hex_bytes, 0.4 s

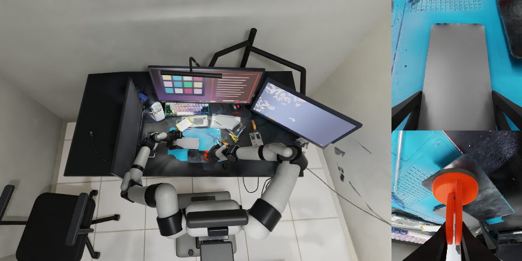R 68 1156 330, -36 88 32, -66 0 -75, 12. L -97 1233 424, 76 65 -5, -6 -1 -100, 74. Camera 1248, -1 93 38, 100 1 0

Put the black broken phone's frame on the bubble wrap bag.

7F47FC7F8800800800FFF8C07D573580080080064D
